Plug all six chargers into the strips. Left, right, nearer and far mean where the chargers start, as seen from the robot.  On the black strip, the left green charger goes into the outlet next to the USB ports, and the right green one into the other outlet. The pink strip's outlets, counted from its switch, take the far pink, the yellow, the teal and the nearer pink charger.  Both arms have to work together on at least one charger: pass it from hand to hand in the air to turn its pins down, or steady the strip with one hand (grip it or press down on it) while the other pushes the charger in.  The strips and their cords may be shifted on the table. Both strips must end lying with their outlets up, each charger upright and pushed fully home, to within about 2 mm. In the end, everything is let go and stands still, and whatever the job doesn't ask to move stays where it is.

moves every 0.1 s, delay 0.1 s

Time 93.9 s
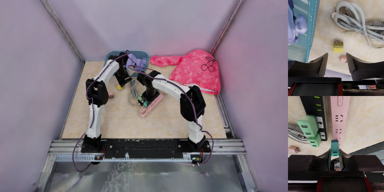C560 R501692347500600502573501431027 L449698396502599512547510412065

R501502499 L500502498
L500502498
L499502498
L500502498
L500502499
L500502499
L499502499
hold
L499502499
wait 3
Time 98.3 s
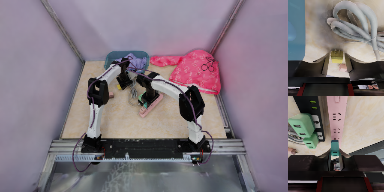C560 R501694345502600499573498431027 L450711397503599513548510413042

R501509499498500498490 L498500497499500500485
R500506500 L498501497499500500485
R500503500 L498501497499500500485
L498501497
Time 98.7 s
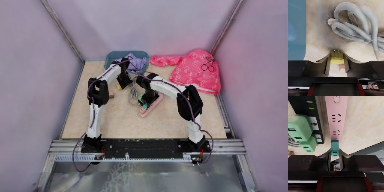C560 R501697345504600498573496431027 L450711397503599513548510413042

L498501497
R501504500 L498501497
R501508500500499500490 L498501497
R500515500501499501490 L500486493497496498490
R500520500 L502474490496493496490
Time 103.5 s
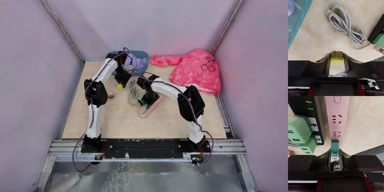C560 R501699345501600500573499431027 L455694387515599502576490435042

R500500500500499500528 L515486472489485494490
R500499500500499500528 L517480468489482492490
R500486500500499500529 L522476462487479491490
R500473500500500500506 L524472456486477491490
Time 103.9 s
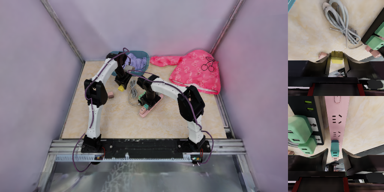C560 R501699345501600500573499431055 L457694381519598495584481450042

R499461501 L526467455486476491490
R499454501 L528466453486476491490
R499458498507500503508 L528468454485475491490
R499464494513501504508 L527472455484475491490
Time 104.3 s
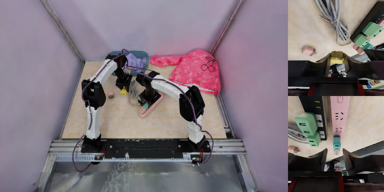C560 R499690346500600502573501431060 L463689370526596488592471473042

R496467490519503506506 L526475458484475492490
R491465492524504509500 L526478460484476492490
R484465498528505511500 L526480463484476493490
R480469502530506512500 L526481466484476493490
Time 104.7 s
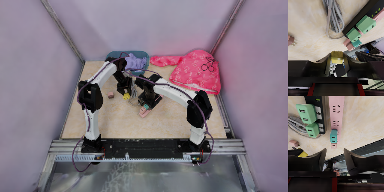C560 R499684339497599517573513433066 L469686359533592479594466500042

R478472503530507512500 L525483470484476493490
R477473503530508513500 L523485472483476494490
R475471505531508514500 L522488475483478494490
R475470506531509515500 L522491477483479494490
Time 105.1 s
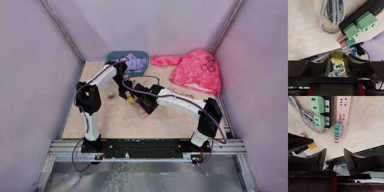C560 R493681335491592539571533438066 L474686353541588474590466526042

R475470507532509515500 L518490482488485495490
R476471509531509516500 L514488487493490495490
R478472512532509516500 L510484492498495495490
R479471514532509517500 L508484492499498495490
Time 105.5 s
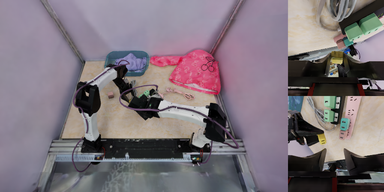C560 R487679331485578560567553448066 L477687351545585471586468540042

R481472519531509517500 L506485491499499496490
R481473522530509517500 L505486490499499496490
R485474524523508515500 L504487491499500497490
R489474522517507513500 L503491493
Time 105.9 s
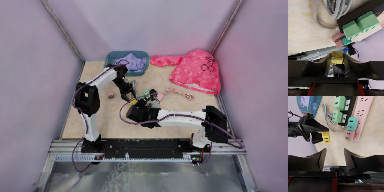C560 R483679333482563575561567458066 L478685350547584472585466541042

R491478520511505510500 L501496496
R494485519508503506500 L500501497
R496492520506502504500 L499502498
R497496521505502502500 L499502499
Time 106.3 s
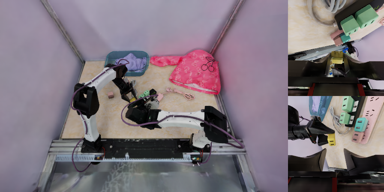C560 R480676336479555581553576463066 L478683349549583472584465541042

R497499521504502501493 L499502499
R496499518504501501493 L499502500
R495498516503500502494 L499502500
R495496514503500502500 L499502501
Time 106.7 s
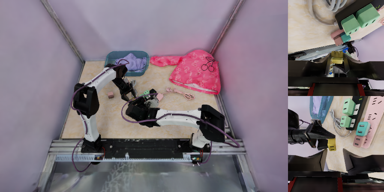C560 R480678341481554582553576463059 L478682348549582471584465541042

R495496514503499502484 L499502501
R495498513502499502485 L499502501
R495498512502499502489 L499502501
R495498509 L500502501
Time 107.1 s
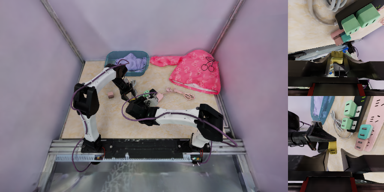C560 R480679343482553583553576463044 L478682348549582471584465542042

R495497506 L500502501
R496495505 L500502501
R496495505 L500502501
R497495504 L500502501
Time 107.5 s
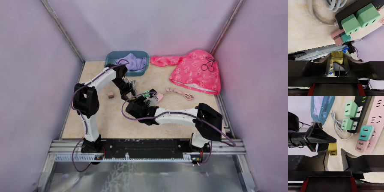C560 R479679344481552583553577464044 L478682348549582471584465542042

R497496504 L500502501
R498497502 L500502501
R499498501 L500502501
L500502501
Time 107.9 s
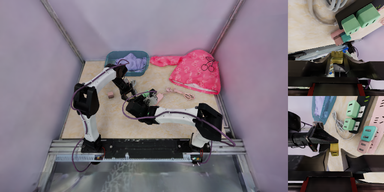C560 R479678345480551583552578465044 L478683348548582471584465542042

hold
hold
hold
hold
R500499500500500500469
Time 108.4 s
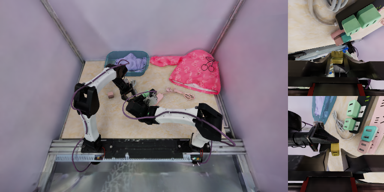C560 R479678345480551583552578465044 L478683348548582470584466542042

R500499500500500500469
R500499500500500500478
R500497501500501501486
R500497501500501501486
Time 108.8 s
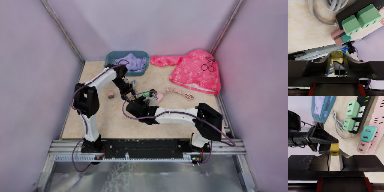C560 R479679345480552583553577465027 L478683348548582470584466542041

R499497501500501501486
R500497501
R500497501
R500497501 L500500501501500500517
R500497501 L500500501501500500517
R500498501 L500500501501500500515
R499497501
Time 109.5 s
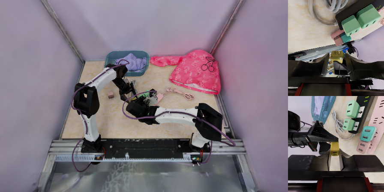C560 R479679345480552583553577464027 L478683348548582471584465542057

R498496501
R498496501
R499497500
R506493491498499500490 L486495504502500502500
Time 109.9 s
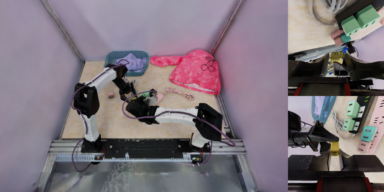C560 R479678345480552583553577464027 L478683349548583471584465542057

R512487483495499499490 L472490509504500504500
R516483478493499498490 L465486511505500505500
R518481481487498497490 L456486517510500509508
R524487487483497494490 L448490518514501514508
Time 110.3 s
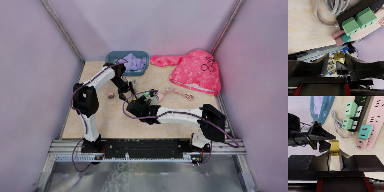C560 R481674342480556580553575461027 L473682352546585474585466541059

R522497491483497493490 L456492513513501513506
R525505495480496492490 L458492514516502514500
R525509494478495491490 L457493516518502514500
R522507495479495492490 L460495517517502513500
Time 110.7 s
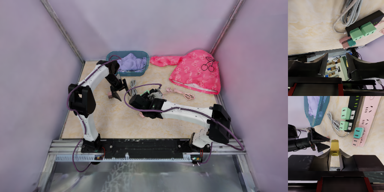C560 R487671343483569570556566449027 L461682356534593483589474538065

R522507498479494492490 L456500520518501514500
R523511498477492491490 L454507521517501515500
R520515497479491491490 L459509518515501514500
R521520500477490490490 L457512521517501515500
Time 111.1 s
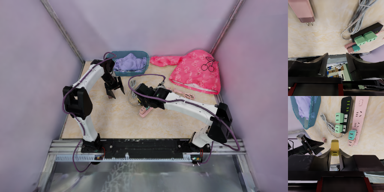C560 R493669346485579560557556440027 L452684360524597495592479535065

R521523499475489490490 L457513524519502517500
R516520497477490491490 L463510521518502515500
R519521500475490491490 L462512526520501516500
R521522500473489491490 L462515528522501517500
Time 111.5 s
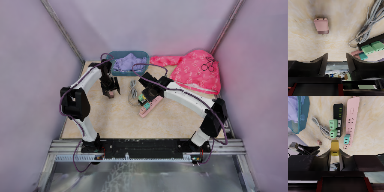C560 R501673352490590542562538431027 L442690365510599507594488531065

R521525502470489491490 L463521529524500519500
R522529502468489491490 L465524532525500520500
R519534495470489491490 L474514529521500515500
R514535488474489493490 L482502526516500510500
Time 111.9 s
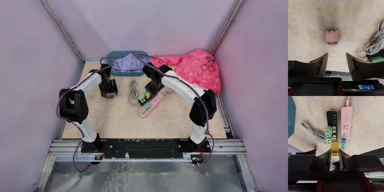C560 R507679360496598519566517427027 L433700368494598521596499529065

R511532484478490495490 L489492522513500506500
R503525481484492497490 L492490515510500504500
R498519482489494499490 L493491510507500503500
R496516482493495500490 L494492507506500503500
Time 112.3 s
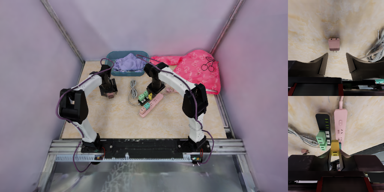C560 R509687359500600505570504428027 L432700372492596528596500529065

R497516483494496500490 L495493504504500502500
R496518482494496500490 L496495502503500501500
R495516483495496500490 L497498500
R493515484495496501490 L498501499
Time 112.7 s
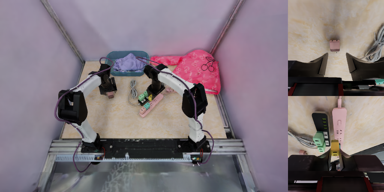C560 R509690357500600504570502429027 L431697374490594533596500528065

R494514484495496501490 L498502499
R495512485495497500490 L498502500
R496510485495497500490 L499502500
R497509486495497500490
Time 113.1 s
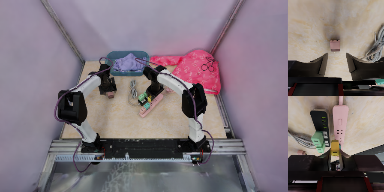C560 R508691357500600504571503430027 L431698374490594532596500529065

R498509486495497500490
R499509486495498500490
R499509486495498500490
R499506487495498500490
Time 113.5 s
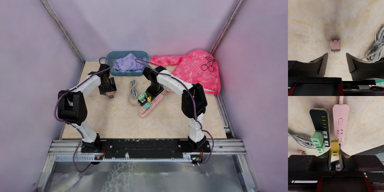C560 R508693355500600502571501430027 L431698374490594532596500529065

R498502492497498500490
R499500496
R501501498
R501501498
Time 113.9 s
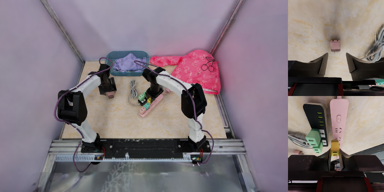C560 R507693354499600501572501431027 L431698374490594533596500529065

R501501499
R501500499
R503502499 L497508502499499500500
R505503499 L493514504498498500500
R505503499 L493514504498498500500
R504503499 L495519502
R503500500 L499518500
R503500501 L501518500
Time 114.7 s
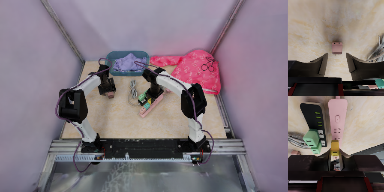C560 R508694353500600500573499431027 L429702375489594531595501531065

R503500500 L501517501
R503500500 L501514502
R503499501 L501512502
R502498502 L501512500
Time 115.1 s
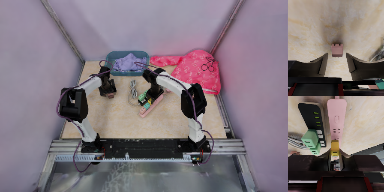C560 R508695352501600499573498431027 L429705375489594531595501531065

R501497503 L501513500
R500497502 L501513499
R499497502 L501510500
R499497502 L501507500
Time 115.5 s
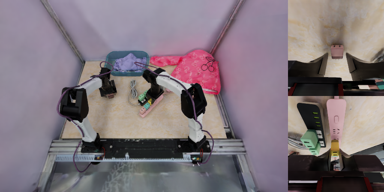C560 R508695352501600499573498432027 L429708375489594531595501531065

R499497502 L501505500
R499497502 L501505499
R500497502 L500505499
R500497501 L500505498
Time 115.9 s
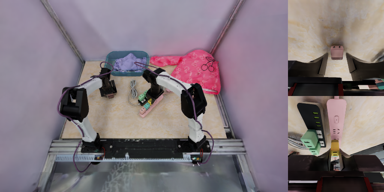C560 R508695352501600499573498432027 L429708375489594532595501531065

R500497501 L500503498
hold
hold
hold
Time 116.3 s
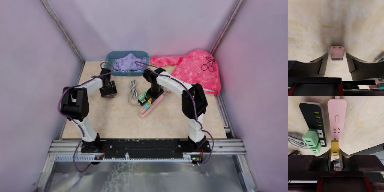C560 R508694353500600499573500431027 L429709375489595531595501531065

hold
R500504500499500499490 L501500500500500499461
R500508499498500498490 L501500500500500499461
R500510499497500498490 L500499500500500500473
R501512499497500498490 L500500500500500500486
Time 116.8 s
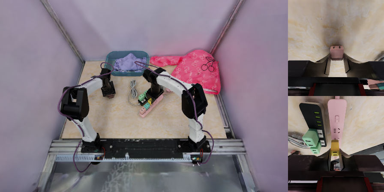C560 R508694353500600499573500431027 L429709375490595531595501530041

R501513499497500497490 L500499500500500500486
R501514499496500497490 L500499500500500500486
R501514499496500497490
R501514499496500497490
R500517499497500497490 L503485498501504497490
R500520499499500497490 L506471496503508495490
R500525500500499498490 L510464492505514491490
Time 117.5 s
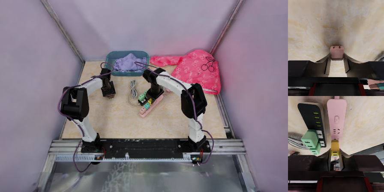C560 R508695353501600498573498431027 L429709374491595530596500528041

R500529500502499498490 L513457491508519488490
R501530502 L516459490510521486490
R501532502 L518468488508520487490
R501535502500500497490 L518477488506518489490
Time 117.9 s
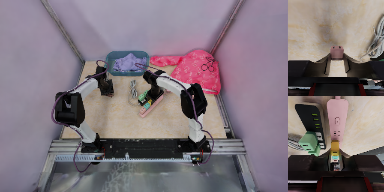C560 R508698353499600500573501431027 L432699372507593537598488513041

R500532502500500496490 L518482490505516490490
R500530502500500496490 L515484491505513492490
R500530502500500496490 L513483493505511492490
R500530502500500496490 L512483494505510493490
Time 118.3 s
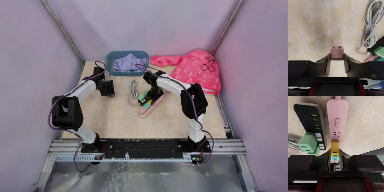C560 R508699353499600500573501432027 L435697369518591537598480500041

R500530502500500496490 L511483495506509493490
R500530502500500496490 L511484494505509494490
R500530502500500496490 L510485494505507494490
R500530502500500496490 L508486498505505495490
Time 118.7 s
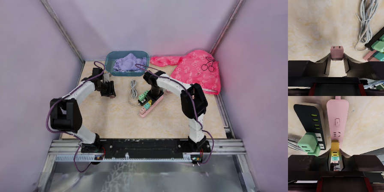C560 R508699353499600500573501432027 L437695367524589537597476493041

R500530502500500496490 L506488498504504496490
R500530502500500496490 L505489500504503497490
R500530502500500496490 L505489501504502498490
R501530502500500496490 L504489501504502498490
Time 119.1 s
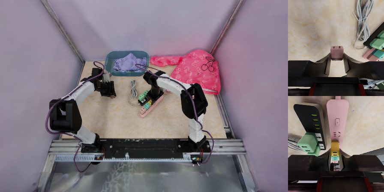C560 R508699353499600501573501432027 L438694367527589537596475491041

R500530502500500496490 L504489501503501498490
R500530502500500496490 L504490501503501498490
R500530502500500496490 L503493501
R500530502500500496490 L502497500
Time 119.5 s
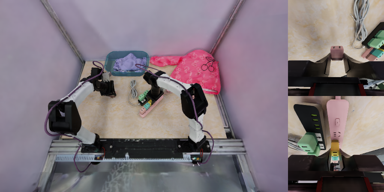C560 R508699353499600501573501432027 L439692367529587540596473489041

R500530502500500496490
R500530502499500496490
R500530502499500496490
R500515501499500498490 L509496494503507496490
R500501500500500499490 L517491488505513492490
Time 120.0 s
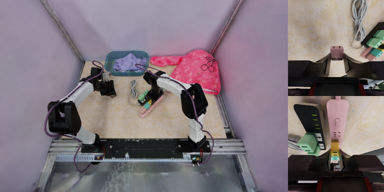C560 R508699353499600501573501432027 L439692367529587540596473489041

R499500500500500499528 L524487482507519488490
R499500500499500499528 L529483481509522486490
R500487500499500499529 L532483481510524485490
R499474500500500499506 L534485480510525485490
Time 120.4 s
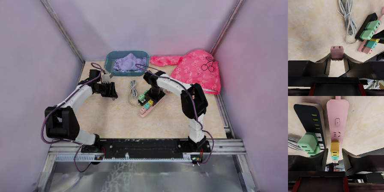C560 R508699353499600501573501432054 L444688361544581539590465473041

R499464500 L535487479509525484490
R501460498 L536488479509525484490
R500464494497495504508 L537488478509526483490
R498469492495491509508 L537488478510526483490
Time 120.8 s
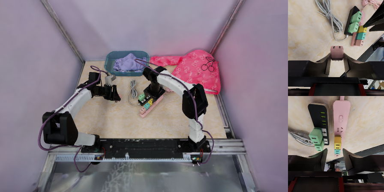C560 R507689355497600503573504432059 L452685355562571533576456453041

R494474491493487514506 L536489479510526483490
R489474492493484518500 L535489479510526483490
R482473493494483520500 L534490480510527482490
R477475492495481522500 L532491480510527482490
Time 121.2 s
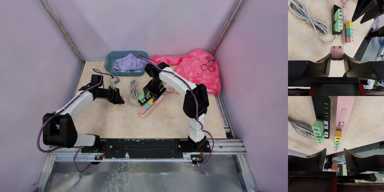C560 R505682354484599495580510440066 L462682348579557521554451432041

R473478490494481522500 L530494481509526482490
R471482489493481522500 L529498482508526482490
R469486490492481522500 L528502483506526483490
R468490490491481521500 L528504484506525483490
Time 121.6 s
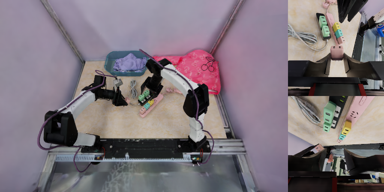C560 R498675352465593488585526454066 L469680344590544507530453417041

R468493489491481521500 L521501488504519487490
R468493488491481522500 L514497493502512490490
R470493487491481523500 L509494497501507493490
R470494487491481523500 L507494498499504494490
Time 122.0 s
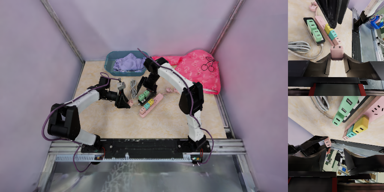C560 R490673351451584476585539466066 L473682342593537497515455412041

R470498485492481523500 L506495499498503496490
R470502483492482522500 L506496499498503496490
R475503483493486516500 L505497500498503497490
R479501486495490512500 L504497500498502498490
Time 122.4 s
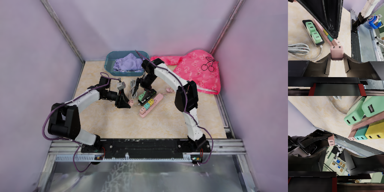C560 R484675348443573463582552475066 L474681342594534495511454412041

R483501490497494508500 L502498499
R485502491498497506500 L500499498
R484506492498498505500
R483510490498498504500
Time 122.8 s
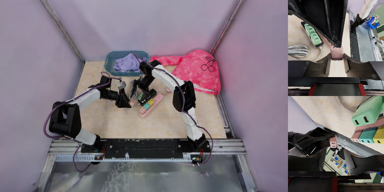C560 R481675346441571460581555478066 L475680342594533493510453412041

R483510489497499504493
R483508490497499503493
R484506491497500503494
R486503493497500503500
